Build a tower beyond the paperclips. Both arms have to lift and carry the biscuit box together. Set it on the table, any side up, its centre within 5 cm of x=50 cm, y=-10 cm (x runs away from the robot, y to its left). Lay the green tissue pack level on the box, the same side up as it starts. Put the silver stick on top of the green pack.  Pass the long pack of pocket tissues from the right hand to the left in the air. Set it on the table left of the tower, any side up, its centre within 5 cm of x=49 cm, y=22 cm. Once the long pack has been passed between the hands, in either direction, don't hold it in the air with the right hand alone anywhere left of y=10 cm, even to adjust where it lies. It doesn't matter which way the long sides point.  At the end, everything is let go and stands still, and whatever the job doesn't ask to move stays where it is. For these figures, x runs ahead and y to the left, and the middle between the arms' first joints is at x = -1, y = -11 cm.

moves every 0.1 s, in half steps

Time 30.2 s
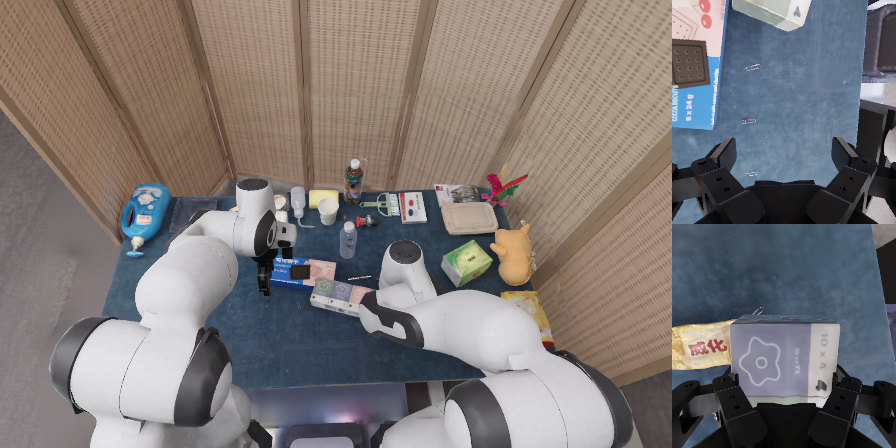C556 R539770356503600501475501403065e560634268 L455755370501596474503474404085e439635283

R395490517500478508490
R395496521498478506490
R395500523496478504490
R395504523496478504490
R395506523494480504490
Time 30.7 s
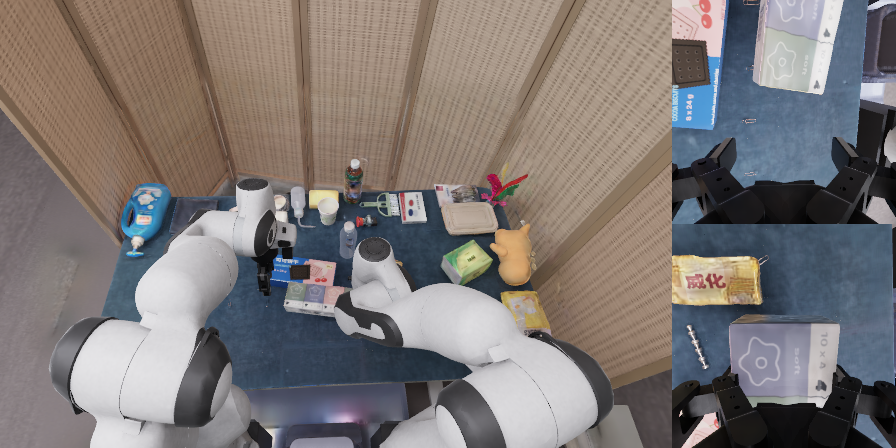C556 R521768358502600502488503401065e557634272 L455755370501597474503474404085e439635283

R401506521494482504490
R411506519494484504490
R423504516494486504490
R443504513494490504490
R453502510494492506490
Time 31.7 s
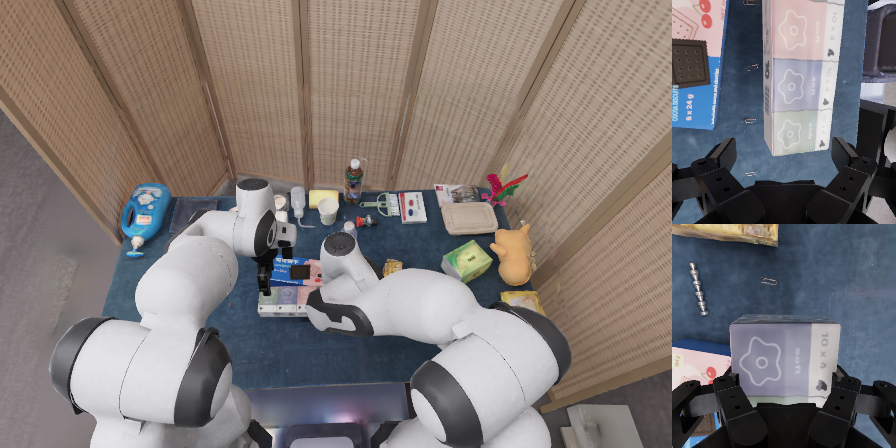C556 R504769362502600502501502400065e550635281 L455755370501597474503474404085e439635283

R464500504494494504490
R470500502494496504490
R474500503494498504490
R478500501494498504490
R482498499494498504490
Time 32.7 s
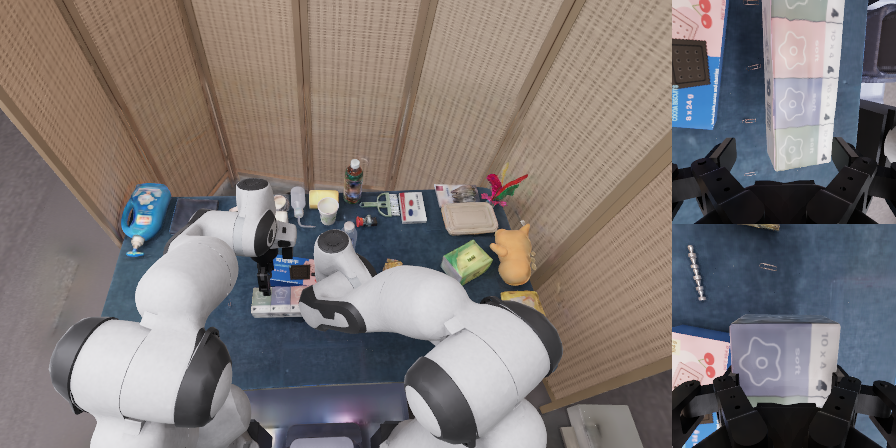C556 R500769362500600500503500400065e548635282 L455755370501597474503474404085e439635283

hold
hold
R504502500
R504500500
hold
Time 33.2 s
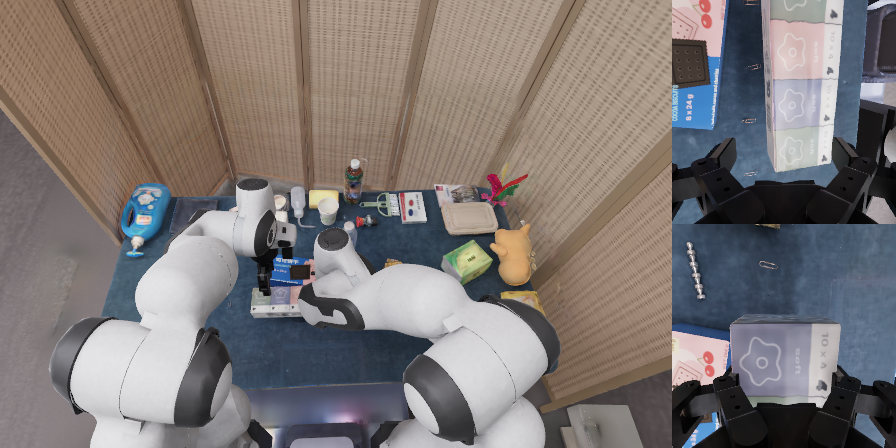C556 R500769362500600499503499400065e548635283 L455755370501597474503474404085e439635283

hold
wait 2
L500506492
L499514484
L499524474
L502532466
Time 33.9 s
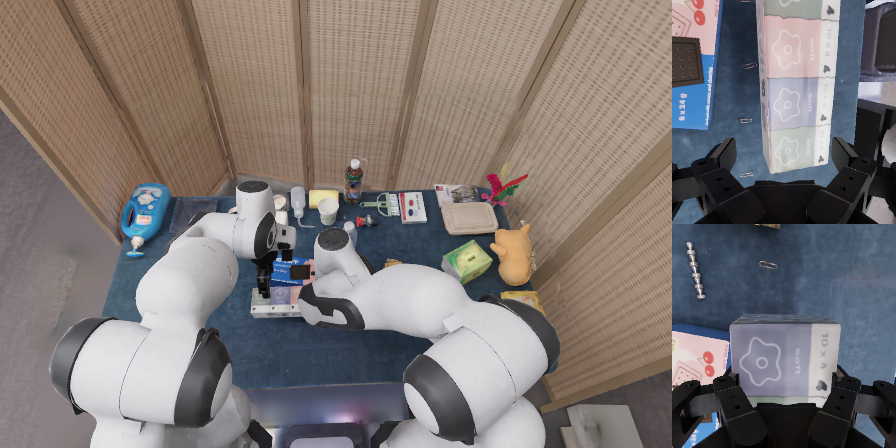C556 R500769362500600499503499400065e548635283 L455757367500596472503472404085e439635282

L504538464
L506538466
L508538468506498498500
L510536470506496496500
L511526479506496496500
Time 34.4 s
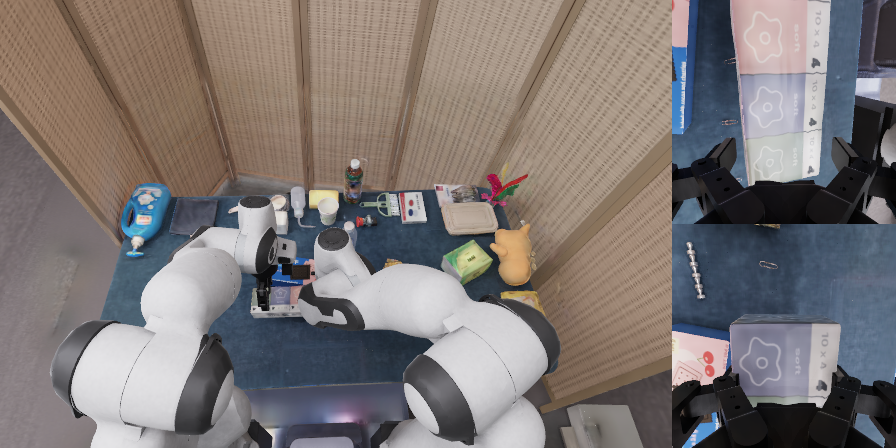C556 R500769362500600499503499400065e548635283 L454763361499596472503472404085e440635281

L513524481506496496500
L513522483506496494500
L515522485506496494500
L515518489506498494500
L515518491514498495500
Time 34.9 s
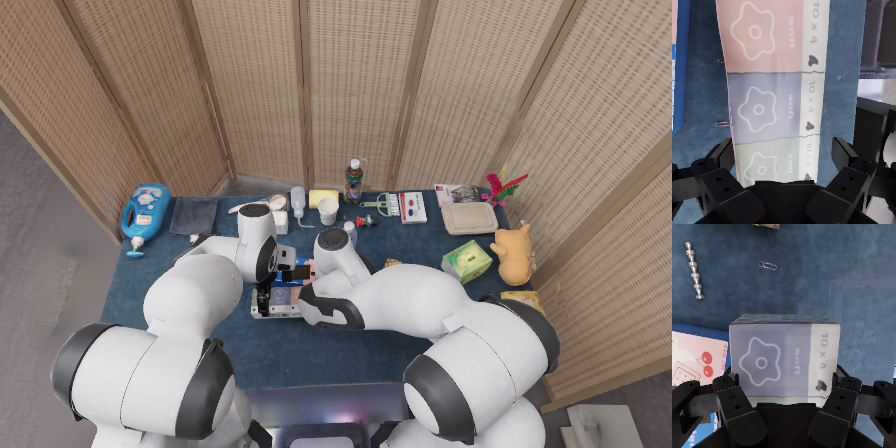C556 R500769362500600499504499400065e548635283 L454766359499596473504473404085e440635280

L514522493524498495500
L512522497534500496500
L508520498542500498500
L504512500540502500500
L500508500534502500500
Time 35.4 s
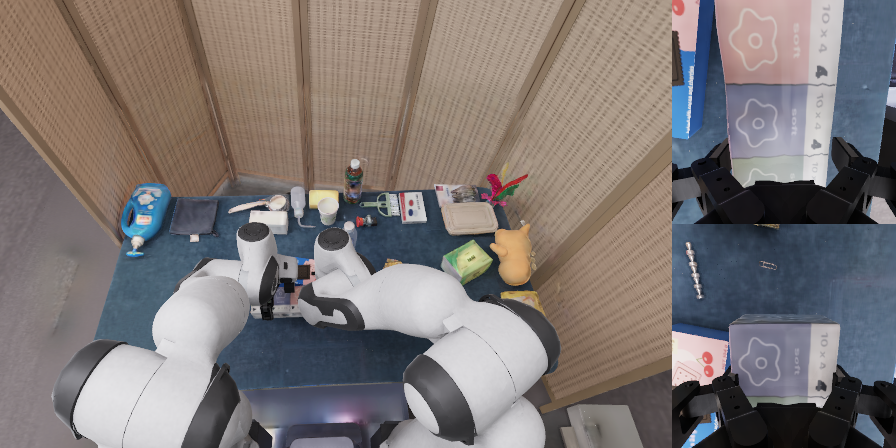C556 R500769362500600499504499400065e548635283 L456770360500599490505490401085e443635273

L498502498522504499500
L500500500514504499500
L502500502508502498500
L504502502506502496500
L506504502504502496460
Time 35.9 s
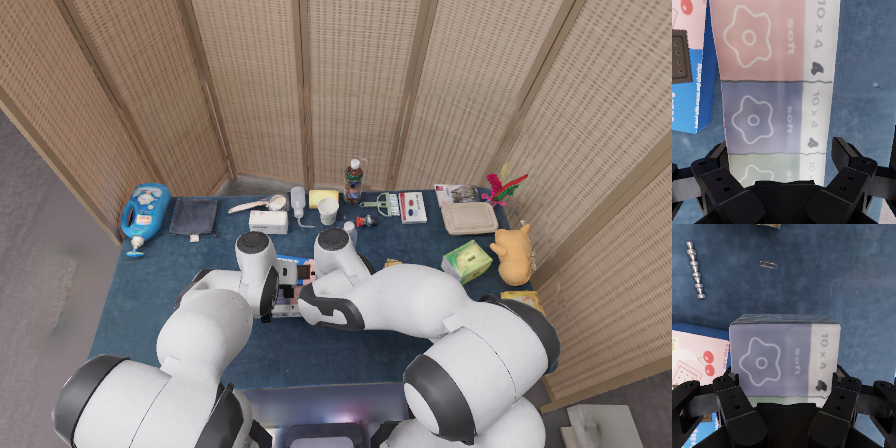C556 R499769362500600499504499400065e548635283 L455770360499600499505499400084e445636268

L504504500504502496460
L502502500502502498460
R500496504 L498504492500500500460
R498496504 L498504494500500502460
R498496504 L498504494500500502460
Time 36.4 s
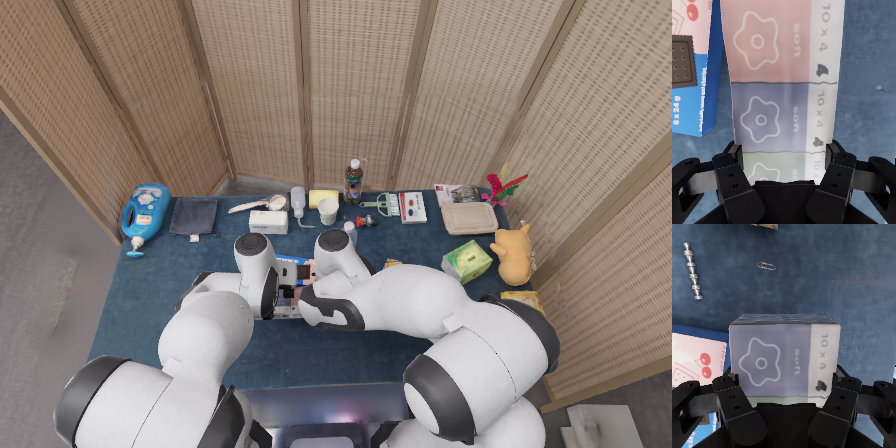C556 R500770362500600499504499400065e548635283 L456770360500600500504500400063e445636267

R498496504 L498504494500500502460
R498496504 L498504494
R498496504 L498502496
R498496504 L498502496
R500496504 L498502496
R500496504 L498504496
R500498504 L500504496
R500498504 L500504496
R500498504 L500504496
R500498504 L500502496
R500498504 L500502496
L500502496
L500502496
L500502496
L500502496
L500502496
L500502496
L500502496
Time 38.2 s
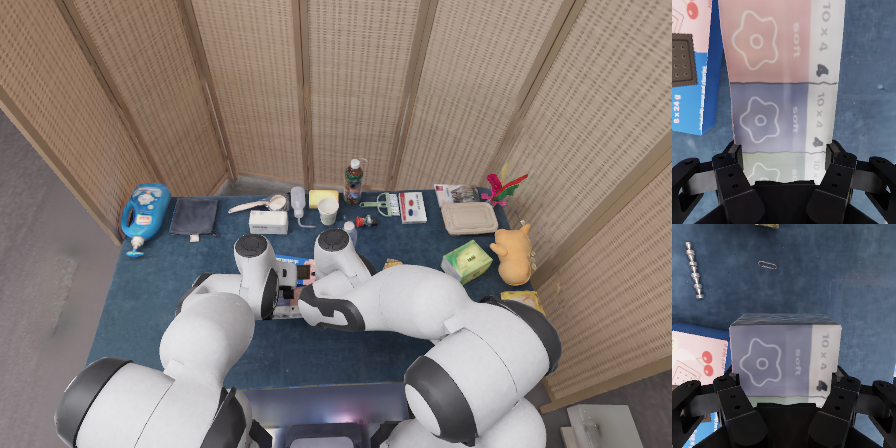C556 R500769362500600499504499400064e548635283 L455770360500600501504501400063e446636267

R500500502500502500521 L500502496
R500500502500502500521 L500502496
R500498502500502500521 L500502496
R500498502500500500516 L500502496
R506488498
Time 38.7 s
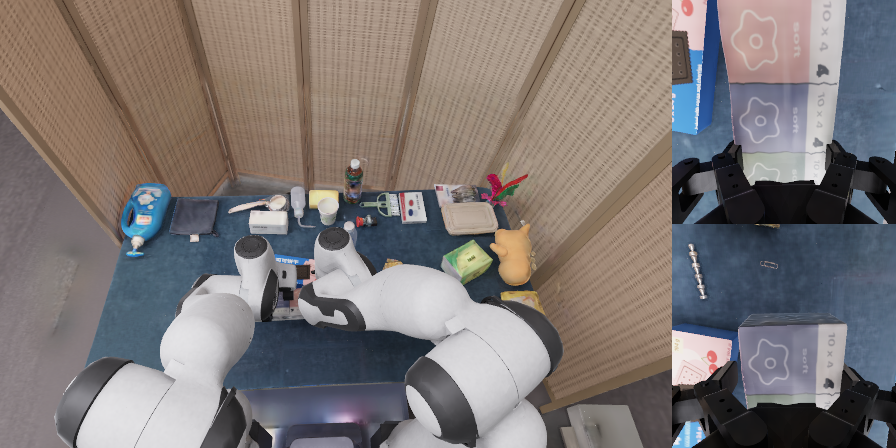C556 R499768363499600500501500400085e549635282 L455771359500600501505501400063e446636267

R512476497 L504496502
R526452499 L504496502
R540432500498494498500 L504496502
R540440500498494498500 L502496502
R561454511498490498500 L496498502
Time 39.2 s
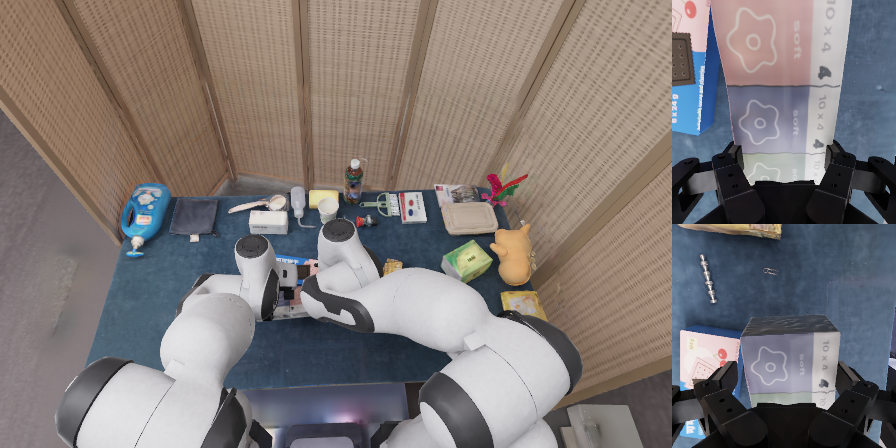C556 R502759364498600501500501400085e553634276 L456770360500600501505501400062e446636267

R581472520498486498500 L492500500
R581490522498484498500 L490500499
R595502531498484498500 L464502502
R604512532496482498500 L440500507
R595522519494482496500 L429494522
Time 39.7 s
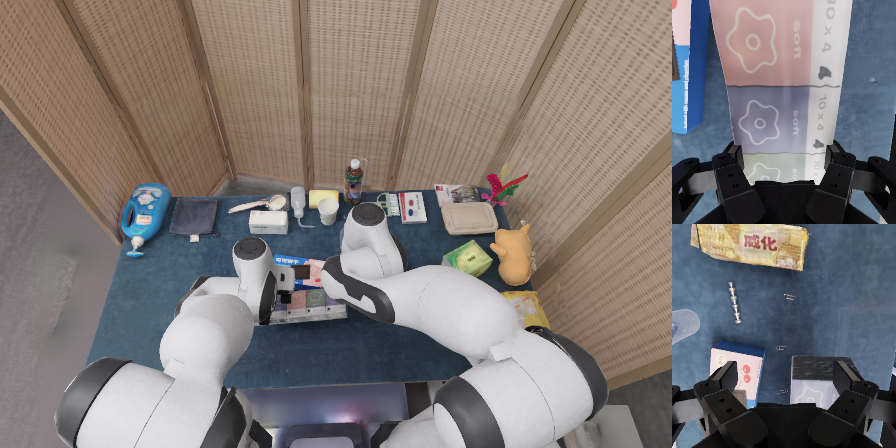C556 R515753371495600503503503400085e557634273 L452772357499600498503498400062e446636267

R586528511494480494463 L412486533
R576530506492480494463 L402484541504498498490
R574530508492480494464 L394484540506498498490
R558530501492482494479 L416484538506496496490
R560534503492482494494 L416488536504496496490
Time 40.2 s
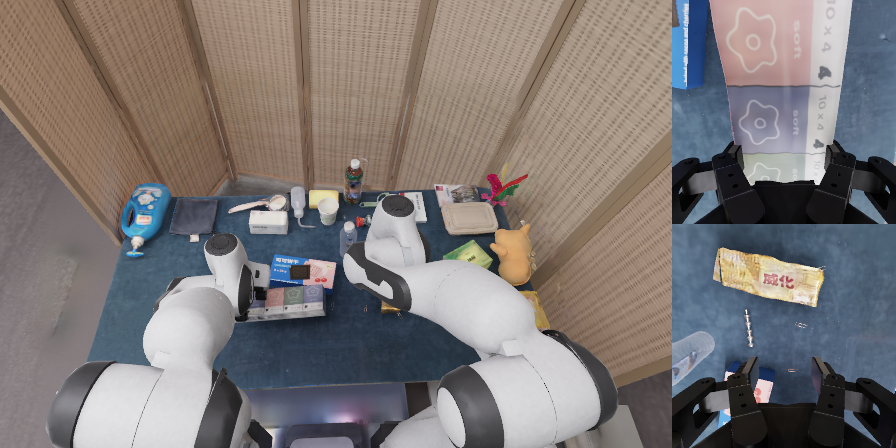C556 R529752377493600504507504400048e559634273 L437771359499600498502498400062e444635269

R564538505490480493500 L412490535504496498490
R571540512490480493500 L402492537
R560542507490482491500 L420492536504496498490
R562546509488482491500 L416494540504496496490
R563552511488482493500 L412496543504496496490
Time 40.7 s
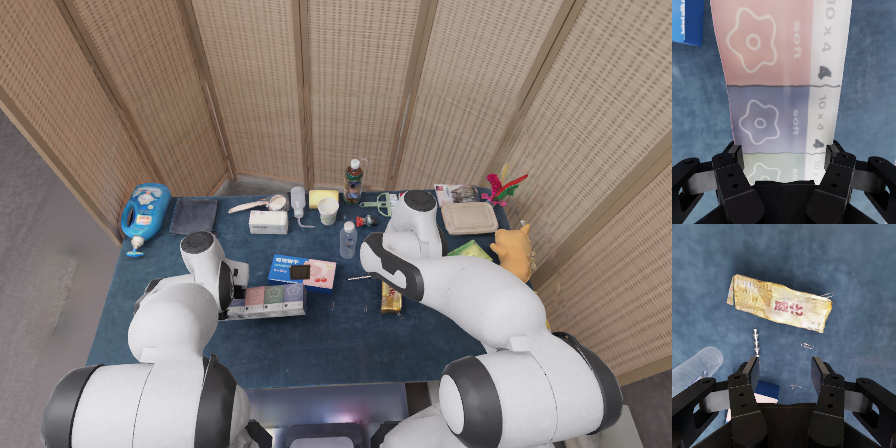C556 R540752381493600505512506401048e560634274 L423770360497600498502498400062e443635271

R571554516488480493500 L401498549504496494490
R556554511488482493500 L419500550504496494490
R561554513488484495500 L417508560504496494490
R563556517488482495500 L414514570504496494490
R565554519488482497500 L414518576504496494490
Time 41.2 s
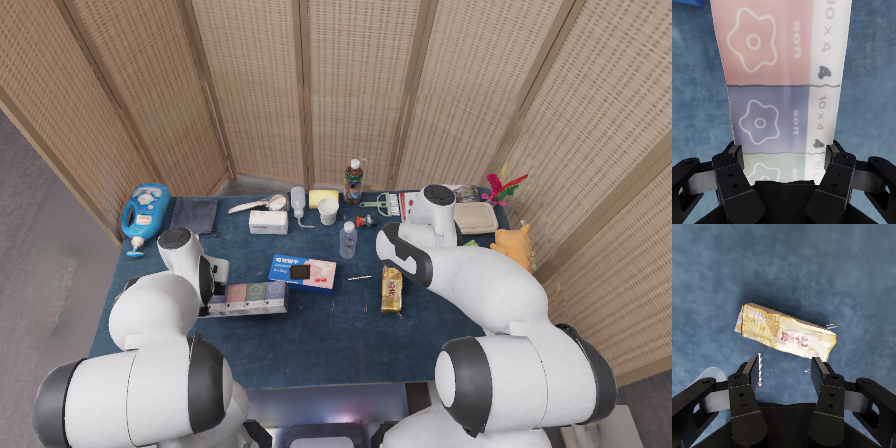C556 R553753386494600504518505402048e560634279 L410770362497600498501498400062e438635276

R573556524488482499500 L413526588504494494490
R577558526488482499500 L415534598504494492490
R571558524486482499500 L423538598504494492490
R571560524486482499500 L424542604504494494490
R573560526486482499500 L420544606504492494490
